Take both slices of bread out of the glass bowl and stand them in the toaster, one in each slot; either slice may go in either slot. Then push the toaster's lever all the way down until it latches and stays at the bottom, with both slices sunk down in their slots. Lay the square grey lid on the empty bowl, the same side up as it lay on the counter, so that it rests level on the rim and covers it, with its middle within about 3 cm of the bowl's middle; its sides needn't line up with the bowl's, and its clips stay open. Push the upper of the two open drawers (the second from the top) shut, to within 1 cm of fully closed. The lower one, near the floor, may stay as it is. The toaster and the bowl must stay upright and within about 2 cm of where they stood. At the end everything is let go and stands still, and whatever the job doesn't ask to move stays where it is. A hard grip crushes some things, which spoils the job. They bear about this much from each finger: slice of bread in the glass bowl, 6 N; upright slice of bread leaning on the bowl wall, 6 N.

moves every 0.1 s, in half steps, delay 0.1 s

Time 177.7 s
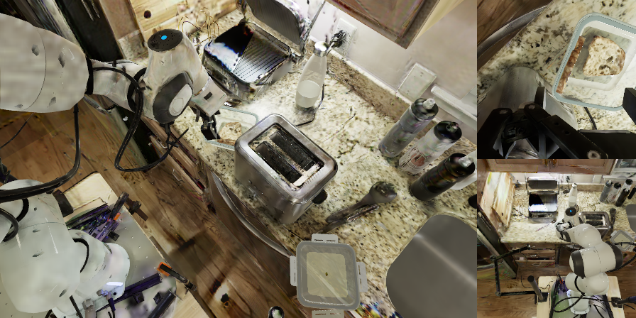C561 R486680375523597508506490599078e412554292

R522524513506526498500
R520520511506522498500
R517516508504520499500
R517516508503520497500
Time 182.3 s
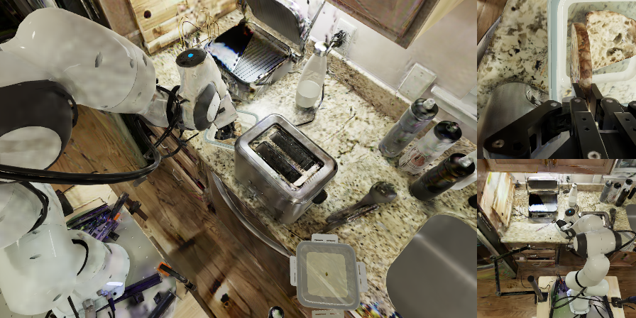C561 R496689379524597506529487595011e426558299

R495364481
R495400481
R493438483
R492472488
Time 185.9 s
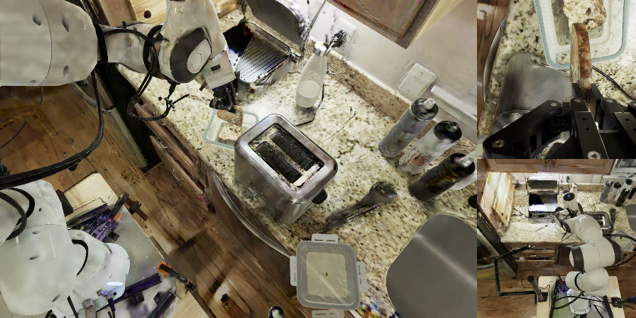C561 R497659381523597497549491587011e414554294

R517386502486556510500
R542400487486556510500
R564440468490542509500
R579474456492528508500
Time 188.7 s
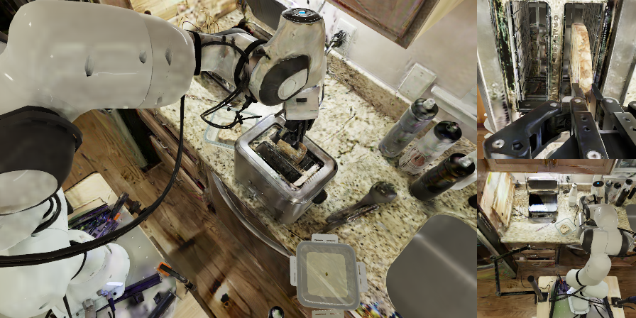C561 R539665350513598485573500568011e437560296

R497520488495504495500
R497522488495504495500
R497522488495504495500
R499524488495502495500
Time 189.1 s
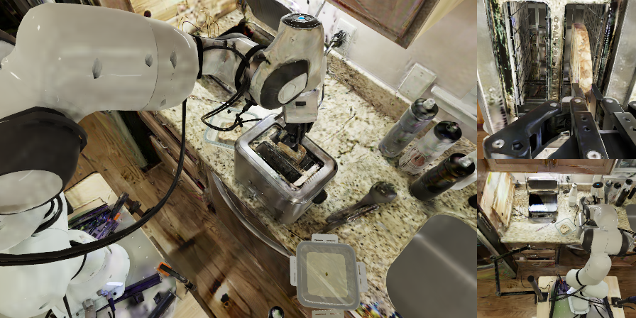C561 R539668349513598485573501568011e438561296

R499518488495502495500
R497512488495502495500
R497506488495502495500
R497504488495504495500
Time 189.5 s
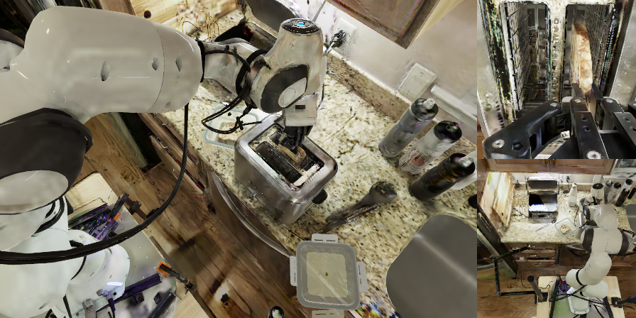C561 R539670349513598485573501568011e439561296

R497502488495504495500
R497502490495502495500
R496502493497502495500
R495500495
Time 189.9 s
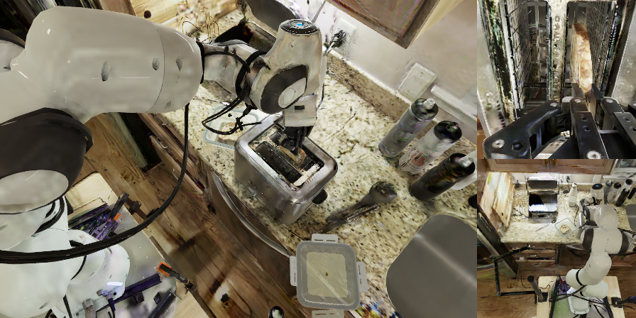C561 R540670349514598483574501567011e439561296

R495498495
R497494495
R497492497
R497494497
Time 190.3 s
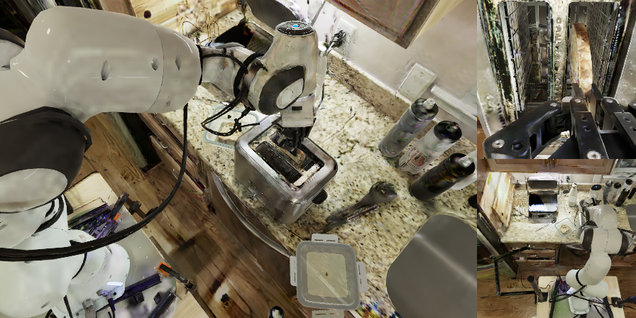C561 R539670348515597483574500567011e438561296

R498496499
hold
hold
hold
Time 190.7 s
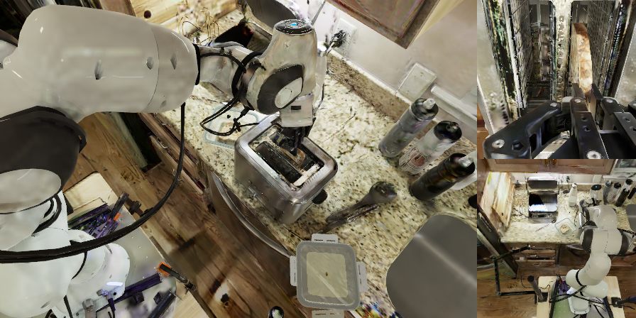C561 R539670348515597483574500567011e437560296

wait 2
R502502501500500500506
R502502501500500500506
R502502501500500500505
hold
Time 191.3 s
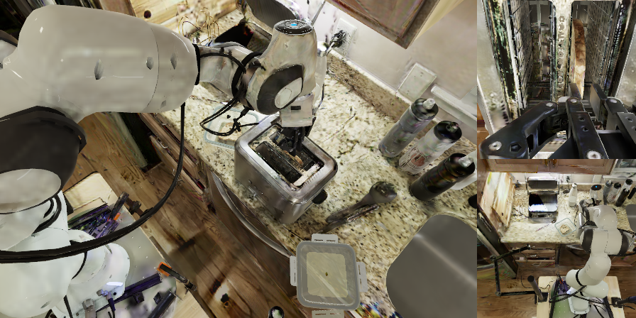C561 R539670348515597483574500567017e437560296

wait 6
R499462502
R499424504
R475420523505510503540
R447428541508518506540
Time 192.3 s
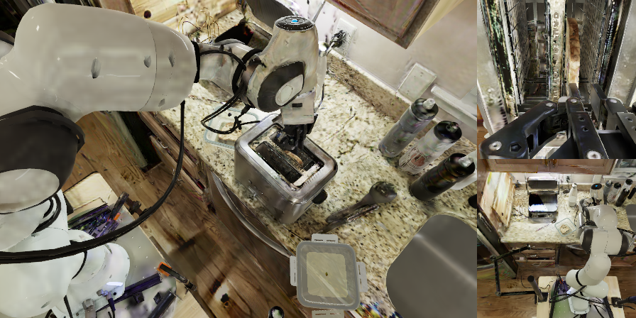C561 R540663350517597484575497566024e435560296

R425448553511524510540
R411470563511528511540
R408484564511530511540
R405492563513532511540
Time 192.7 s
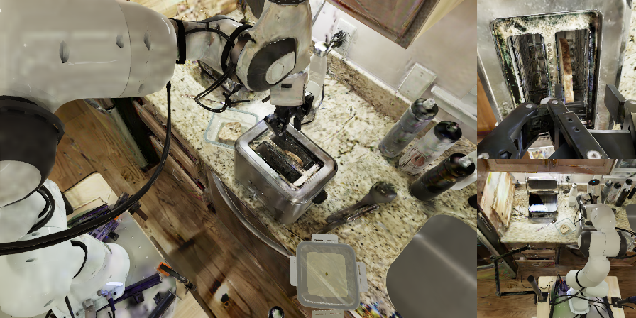C561 R532659358514598488582495557055e432558296

R425494543509524510532
R424494539509524510524
R418492543511526510515
R408492552513530511506
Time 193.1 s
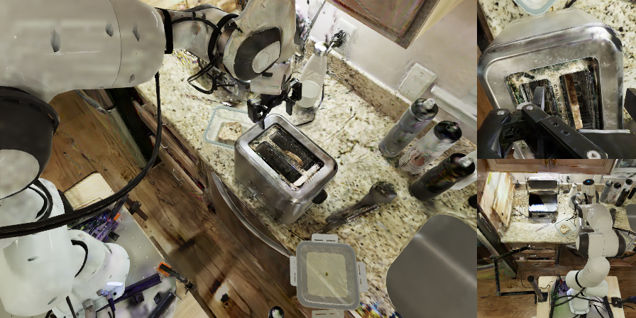C561 R524660367511599491588494546088e430558297

R422490542511524510500
R423490544511524510500
R421492546513526509500
R413492554515528508500
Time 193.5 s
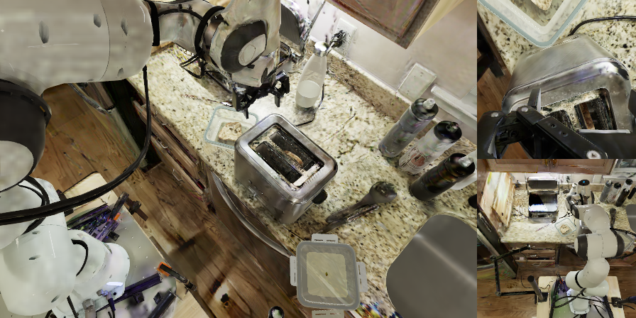C561 R514660374508600495594494535087e427557297

R428492542512522507500
R428500546514524507500
R426506549516528506500
R423512554517532508500
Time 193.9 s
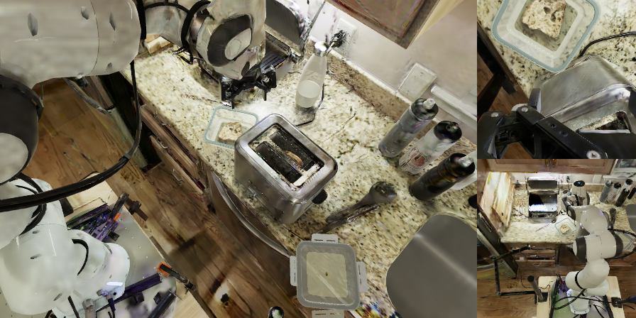C561 R505660382506600500597495523087e425557298

R426534549517534508500
R434552541519536507500
R444562530519534507500
R459576517517532508500
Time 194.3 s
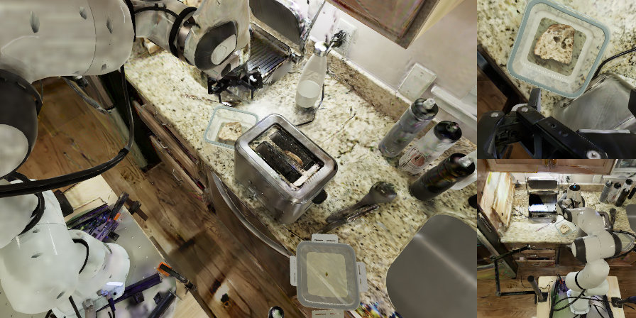C561 R496668389504600507600495505087e425557299

R472584510517530508500
R479592506515530508500
R483570505512522507500
R486572504512522507500
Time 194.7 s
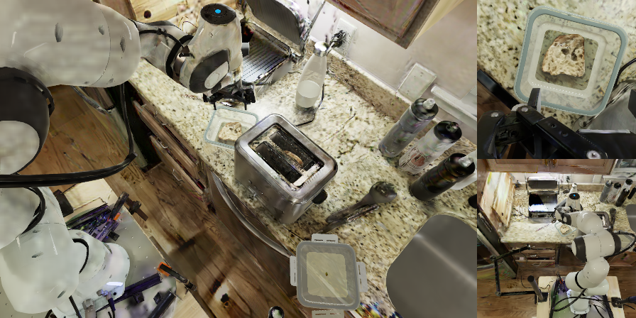C561 R494681389504599513600497492087e427558301

R491574505512524507500
R490584503514526507500
R492566502510520506500
R493570504508518506500
